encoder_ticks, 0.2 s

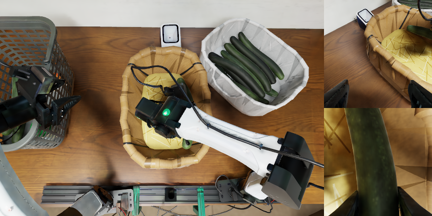R joints 53 103 81 -74 39 49, 268 -64 165, 46 -44 -77, -1 -87 49, 35. L joints 33 81 87 -83 59 74, 287 267 339, 57 -65 -50, -75 -66 -1, 60. Camera 67 56 789, 33 -4 -94, -9 -100 2
2651,3220,2971,1209,2488,2611,35,2422,2968,3039,1105,2720,2893,60

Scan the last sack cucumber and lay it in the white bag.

2613,3176,3136,1164,2510,2484,0,2481,3015,3147,1130,2551,2747,58
